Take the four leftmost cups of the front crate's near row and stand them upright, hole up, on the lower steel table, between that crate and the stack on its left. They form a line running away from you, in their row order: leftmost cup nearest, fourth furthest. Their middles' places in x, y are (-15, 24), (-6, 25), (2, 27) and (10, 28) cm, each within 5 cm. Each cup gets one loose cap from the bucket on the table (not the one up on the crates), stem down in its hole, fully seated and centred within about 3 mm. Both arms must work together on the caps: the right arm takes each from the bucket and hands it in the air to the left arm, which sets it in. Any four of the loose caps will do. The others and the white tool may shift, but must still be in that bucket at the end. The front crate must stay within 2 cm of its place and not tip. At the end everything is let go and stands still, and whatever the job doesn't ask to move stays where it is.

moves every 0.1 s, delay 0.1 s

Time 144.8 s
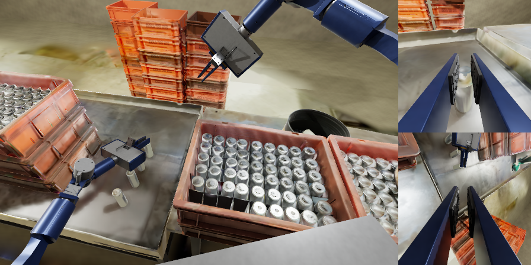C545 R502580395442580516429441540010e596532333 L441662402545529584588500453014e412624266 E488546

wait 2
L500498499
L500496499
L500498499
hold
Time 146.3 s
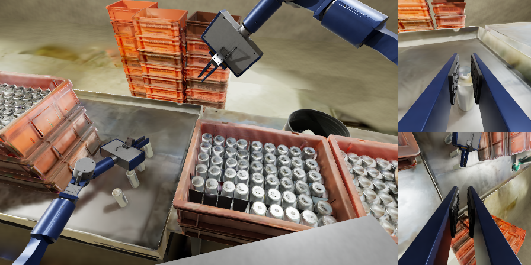C545 R502580395442580516429441540010e596532333 L440662402544531585589501454014e412624266 E488546

hold
hold
R500500500500500500506 L500500500500500500514
R500500500500500500506 L500500500500500500510
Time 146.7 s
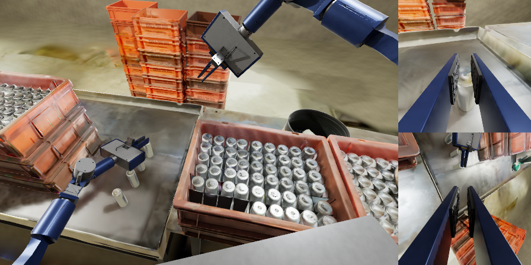C545 R502580395442580516429441540011e596532333 L440662402544531585589501454018e412624266 E488546

L500498500
L500496500
L500496500
L500496500
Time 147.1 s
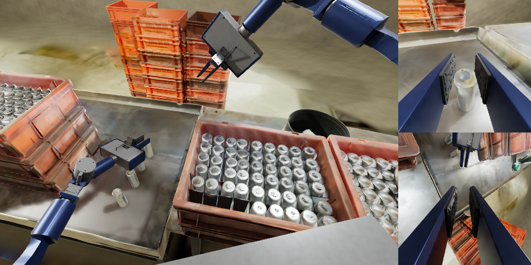C545 R502580395442580516429441540015e596532333 L440662402544531585589501454025e412624266 E488546

L500496500
L500496500
L500496500
L500497500
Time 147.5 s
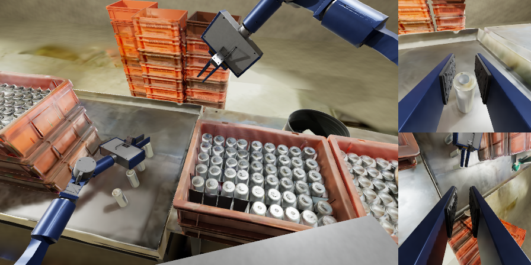C545 R502580395442580516429441540015e596532333 L441660402544531585589501454025e413624266 E488546

hold
hold
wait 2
R501501500499501500500e499499500
R507504502496504499500e501500500
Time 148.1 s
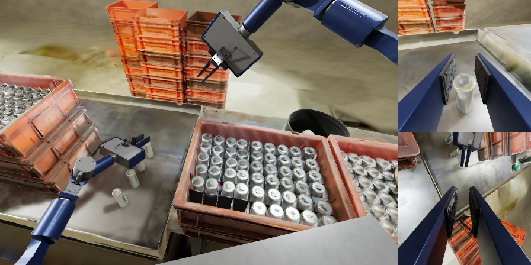C545 R502580394442580516429441540015e596532333 L441659402544531585589501454025e413624266 E488546

R515508503493507499500e505500500
R523512503491511499500e510500499
R530516504488515498500e514500498
R537518504486518498500e515500498
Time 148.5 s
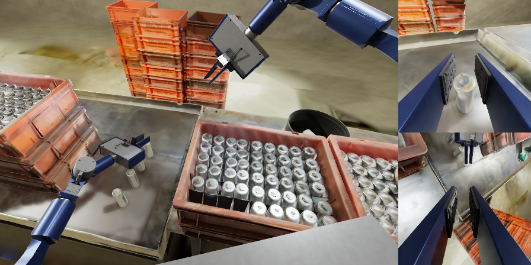C545 R510584396445583514435448555015e599532333 L441659402544531585589501454025e413624266 E488546

R542520503484521498500e518500497
R546521502482523498500e518500497
R550522500481525498500e519500496
R554522499481528497500e522500495
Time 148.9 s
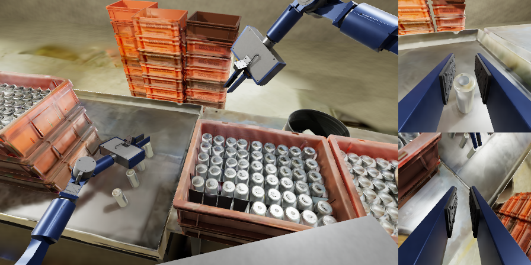C545 R528593396452587509457468584015e605532332 L441659402544531585589501454025e413624266 E488546

R555521497480529497500e521500494
R556520494480530497500e521500494
R557519492480531497500e523500493
R556517490480532497500e522500492
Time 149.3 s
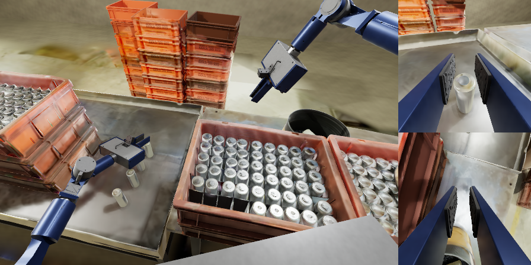C545 R552602394459591502499498600015e615533329 L441659402544531585589501454025e413624266 E488546

R555516488481532497500e522500491
R552515486482530497500e521500491
R549513485482529497500e519500491
R546511484483529497500e518500491
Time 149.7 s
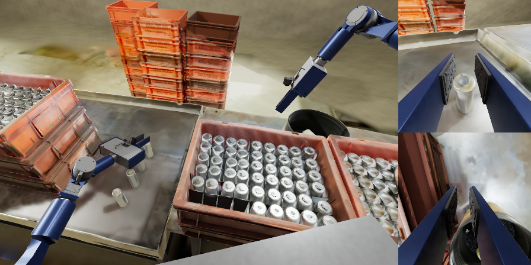C545 R575609389462592494545524586015e624533326 L441659402544531585589501454025e413624266 E488546

R542509484485527497500e518500491
R537508485487524497500e515500491
R533506486488521497500e513500493
R527505487490518498500e510501494
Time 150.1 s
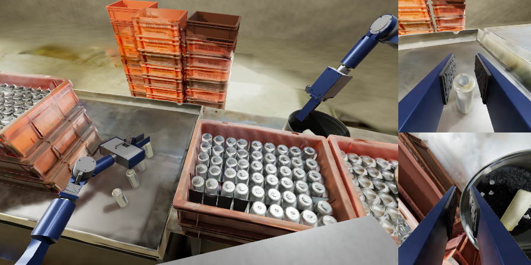C545 R592612382463592488575537555015e630533322 L441659402544531585589501454025e413624266 E488546

R521504489492515499500e509500495
R515502493494510499500e505501497
R509501496496506499500e502501499
R503500498e501500499
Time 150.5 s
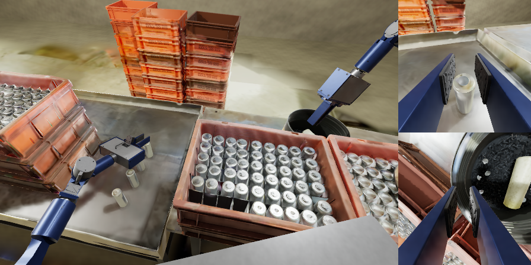C545 R600613378462591485585540535015e634533320 L441659402544531585589501454025e413624266 E488546

hold
hold
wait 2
R499510501e501504501
R497536501e502515504
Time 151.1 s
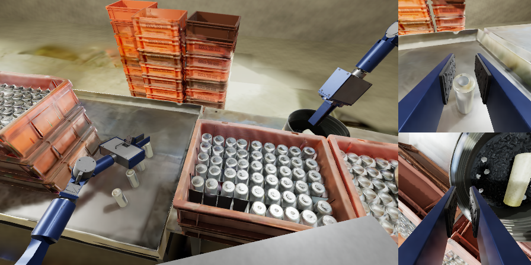C545 R600614378462591485585541533015e634534320 L441659402544531585589501454025e413624266 E488546

R494562497e504525505
R493573492e505530505
R494567489e505528503
R497543491e503517501
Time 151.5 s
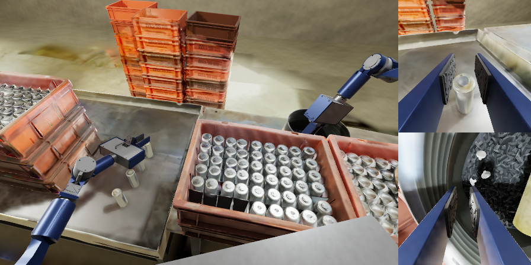C545 R598639376462591485585541533015e635543322 L441659402544531585589501454025e413624266 E488546

R499518495e502506500
R500503498
hold
hold
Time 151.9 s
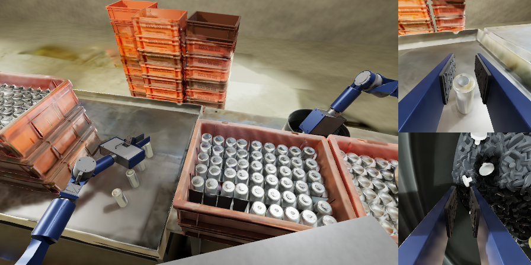C545 R598647374463591484585540533015e635547323 L441659402544531585589501454025e413624266 E488546

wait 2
R499501501
R499503502
R499503503
R498503503
R499502501
R500501500
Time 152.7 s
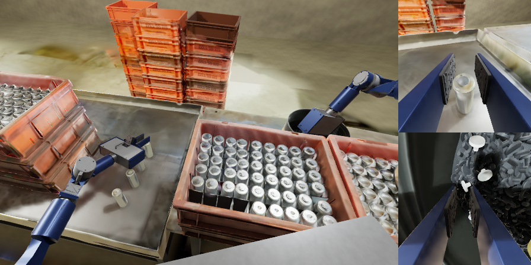C545 R597648376463592485585540533015e634548324 L441659402544531585589501454025e413624266 E488546

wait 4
R501500500
R502501500
R501502499
R500503499
hold
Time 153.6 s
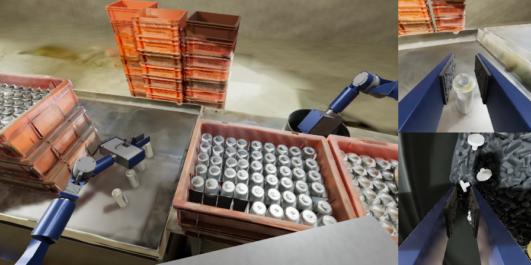C545 R597649375463592485585540533015e634549324 L441659402544531585589501454025e413624266 E488546

hold
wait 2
R500500500500500501495
R500500500500500501495
R500500500500501500495
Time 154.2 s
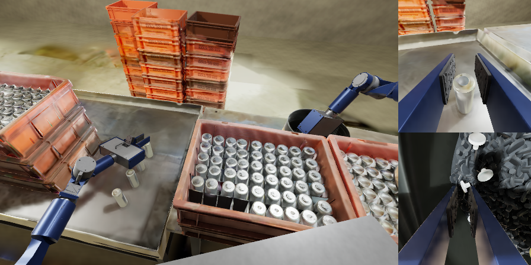C545 R597649375462591485585541533012e634549324 L441659402544531585589501454025e413624266 E488546

R500499500500500500495
R500499500500500500495
hold
hold
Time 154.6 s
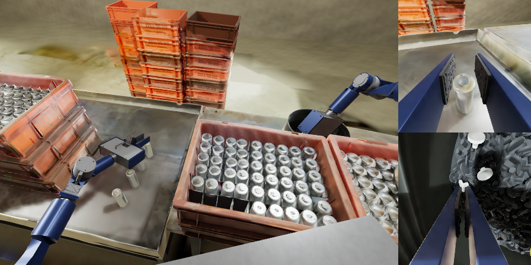C545 R597649375462591485585541533003e634549324 L441659402544531585589501454025e413624266 E488546

hold
hold
R500500500500500500508
hold
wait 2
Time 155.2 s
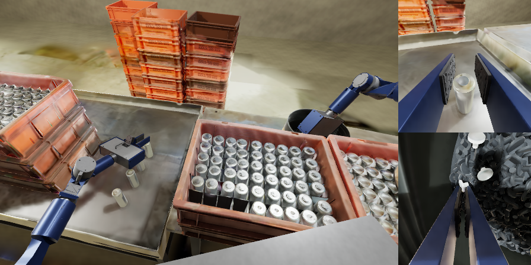C545 R597649375462591485585541533003e634548323 L441659402544531585589501454025e413624266 E488546

R502478504e499490499
R506428509e500468495
R510392507e501453488
R510409502e501461488
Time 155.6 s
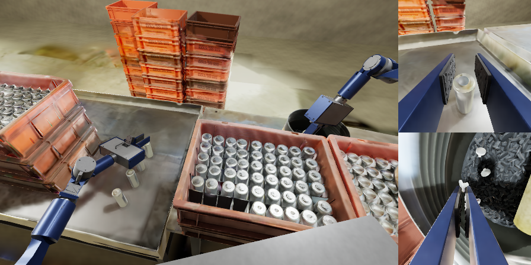C545 R599630377462591484585541532003e635542322 L441659402544531585589501454025e413624266 E488546

R505459500e501483494
R501492499
hold
hold
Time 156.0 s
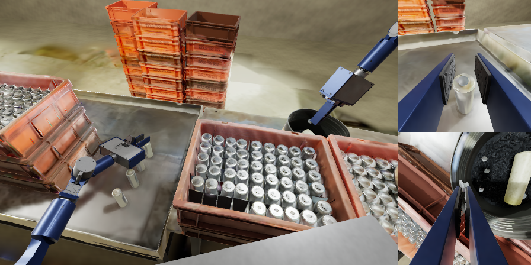C545 R601613377462591485585541533003e635533320 L441659402544531585589501454025e413624266 E488546

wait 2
R482497503501499502500e495500503
R434487509502496507500e481499512
R375472507503491513500e463498522
R333458489501487518500e449498525
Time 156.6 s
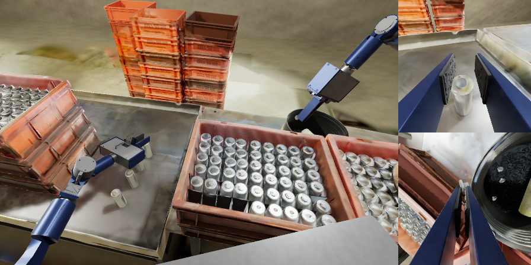C545 R581609380456589486581546537003e630533323 L441659402544531584589501454025e413624266 E488546

R394472486500491512500e467499515
R392466467498490513500e465499513
R347445436494487519500e447500516
R398461449496489513500e463500510
